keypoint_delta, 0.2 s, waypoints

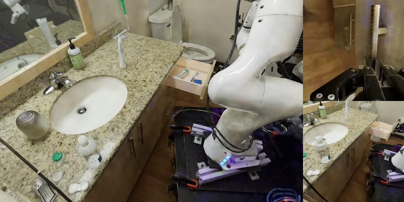R 410 688 842, -57 78 26, -70 -63 34, 12. Camera 608, 0 73 68, 100 0 0

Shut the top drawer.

R463514522469470520489481510
